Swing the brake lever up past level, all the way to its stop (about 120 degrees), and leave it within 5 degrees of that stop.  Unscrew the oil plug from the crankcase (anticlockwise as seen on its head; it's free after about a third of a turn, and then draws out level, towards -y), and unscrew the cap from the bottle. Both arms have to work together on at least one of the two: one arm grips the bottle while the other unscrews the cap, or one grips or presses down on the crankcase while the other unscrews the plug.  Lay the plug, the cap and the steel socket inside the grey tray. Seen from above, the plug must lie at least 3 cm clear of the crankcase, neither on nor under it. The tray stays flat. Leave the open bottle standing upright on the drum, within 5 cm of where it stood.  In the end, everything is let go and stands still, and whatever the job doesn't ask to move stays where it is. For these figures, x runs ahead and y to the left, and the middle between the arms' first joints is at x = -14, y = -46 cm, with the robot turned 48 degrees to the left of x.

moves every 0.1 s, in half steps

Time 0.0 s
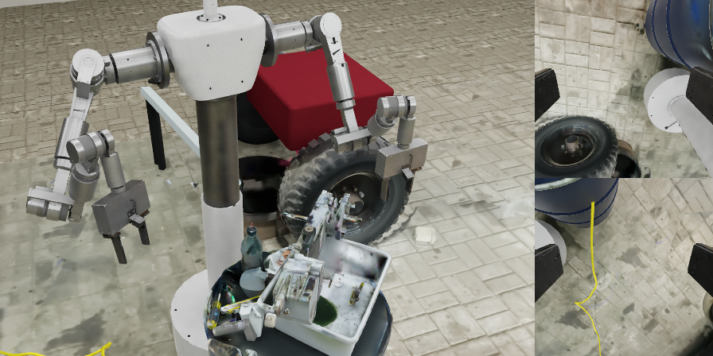C535 R410754523514596477460485410094e358741554 L606766607501600498411500454094e584740660

R513500500504504493500 L494508499493504501500
R522496496508510486500 L495516502487504500500
R549496497518518471489 L499544481474510498485
R570496496525526461489e523516521 L504566459461516497485
R581496498528526456489e523520528 L502584462455518499482
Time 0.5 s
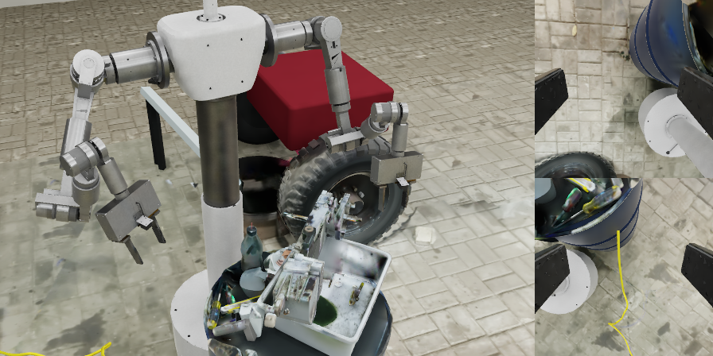C535 R423753523536593488446510416081e364745559 L603777599499596473406489466076e578749675

R585496498527526453491 L499596468454520498485
R587496499530528452489 L482592495454518498482
R585496498530528452491 L468582517454518498485
R585496498530528452489 L451558533454520498485e409528653
R587496499530528452491 L437534541454518498488e412512648
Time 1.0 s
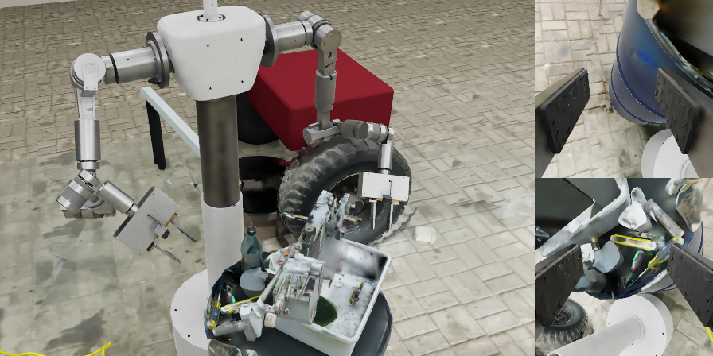C535 R445752523569572497442553437063e375753574 L595795597492576436402482491047e562761710

R587496499529528454489 L430498538454518498492
R585496498529528454491 L424470537455520499494
R585498498530528452489 L432470525454520501500
R585498498530528452490 L442476512453518500500
R587496499530528452488 L448488508454520498500
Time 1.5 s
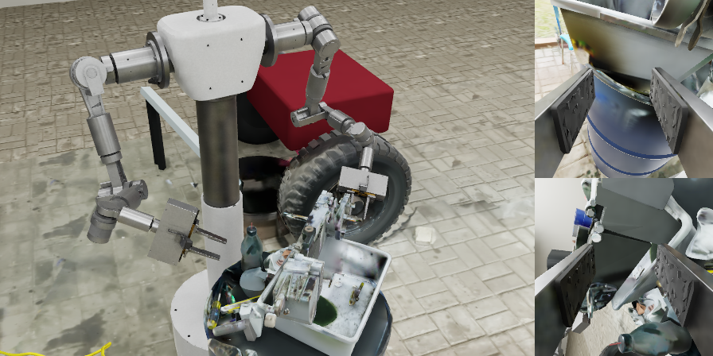C535 R470751523593535490463588471044e393758600 L575788602477538410403486518039e551757740

R587496499530526452491 L454494505454520498500
R585498498528524456490 L458494502456518502495
R584498495526524460492e544484571 L461490502458518502495
R577498491518516471500e520492535 L473490499470512500500
R571502486508508484500 L488492498481508501500
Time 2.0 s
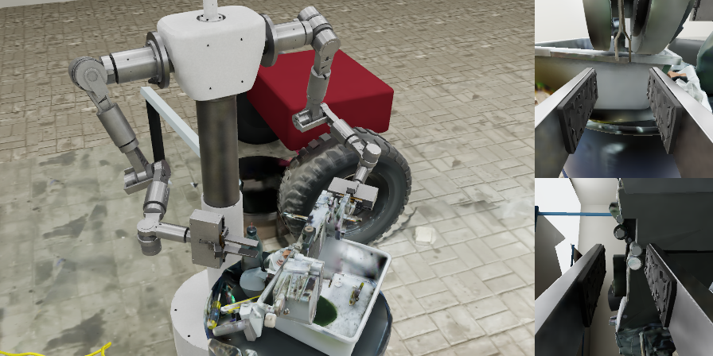C535 R493751524596502474497600499029e408753622 L562787603462503408408497538035e552758738

R563502479503504495500 L497500501489504499500
R560496480e501502469 L504500500
R543498482e480512469 L504500502
R524502485 L505502503
R508502489 L505502503
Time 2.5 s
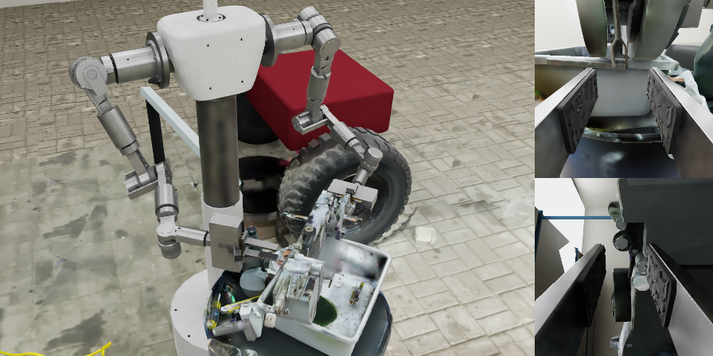C535 R507751520596500472500600500028e410753618 L561786603460498408408499540035e551759735

R501500494 L505502503
R497500496 L504502502
R498500495e490504490
R498500495
R496502498
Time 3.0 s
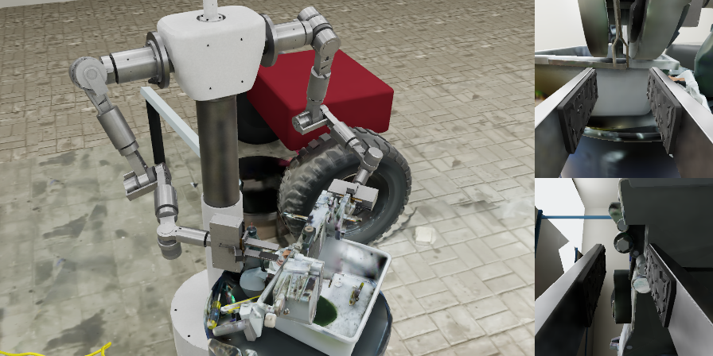C535 R507751519596500472500600500028e409753617 L562787603460499408408499540035e551759735

hold
hold
hold
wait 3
R507500499 L497500494
R513498498 L496500486
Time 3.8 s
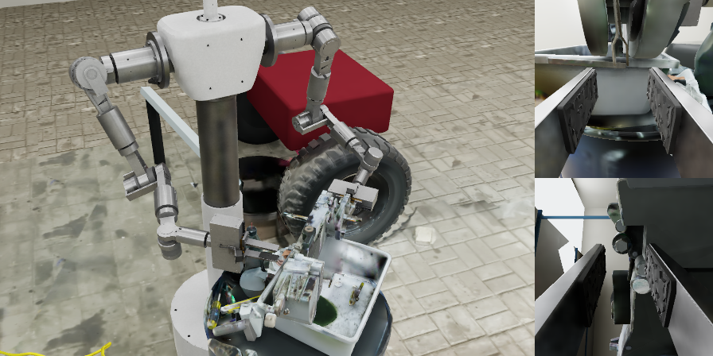C535 R507751519596500472500600500028e409753617 L562787602460499408408500540035e551759735

R522498496500500500495e486506484 L491500475
R531500496500500500495e484508480 L488500464
R523500499 L488500464
R514498499 L488498467
R507500499 L488500471502500501495
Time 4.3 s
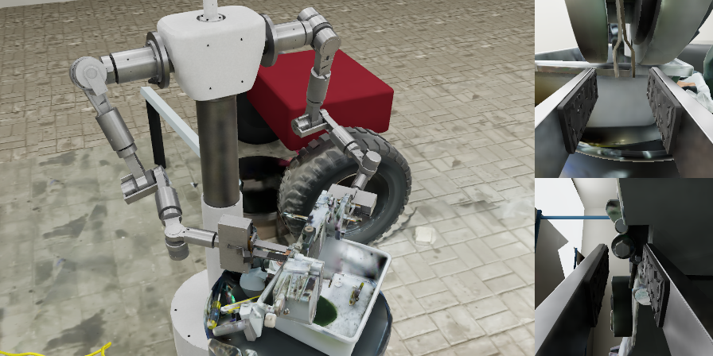C535 R513751518596500472500600500024e408754614 L559786594461499408408500540034e551760729

Re474512486 L490500476500500500495
Re468514483 L494500486
L497500489
L498500495502500501495
L498500499502500501495
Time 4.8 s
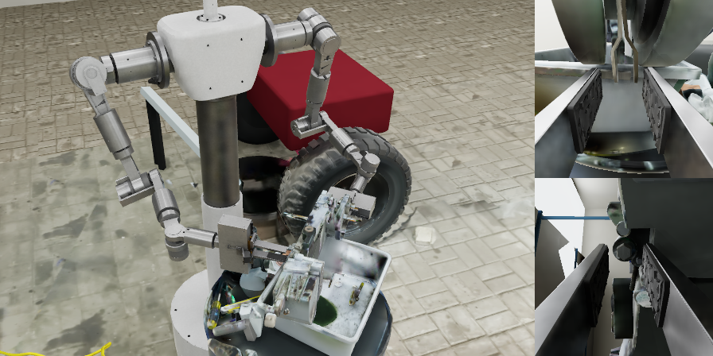C535 R513750518596500472500600500024e404756612 L557787591461499408408499539028e550761727

L500500500500500500492
L500500500500500500492
L500500500500500500492
L500500500500500500492
L500500500500500500492
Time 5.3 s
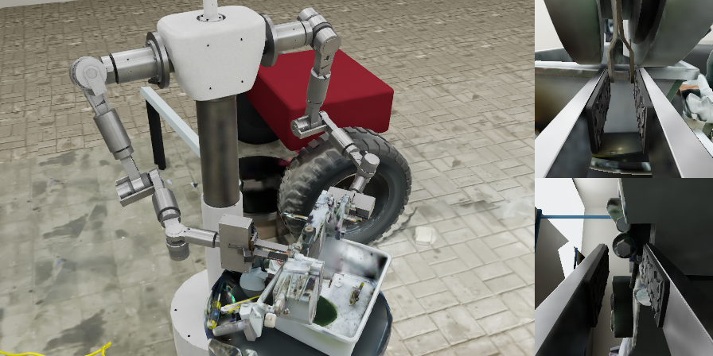C535 R513750518596500472500600499024e404756612 L557787590460499408408499540016e550761727

L500500500500500500493
L500500500500500500495
L500500500500500500495
L503498506500500500506
L506498514
